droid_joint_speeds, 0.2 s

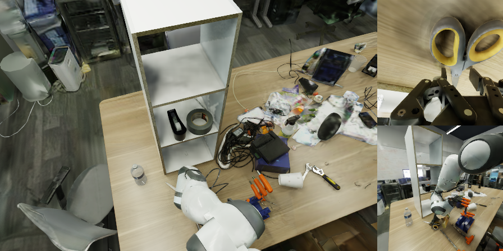R joints 22 51 -6 -104 134 165 -142, 622 158 18, 49 29 -82, -50 87 1, 45. Camera 201 223 1264, 55 -15 -82, -28 -96 -1

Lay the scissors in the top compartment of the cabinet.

[0.01, 0.01, -0.01, 0.00, 0.03, -0.01, -0.02, 0.94]
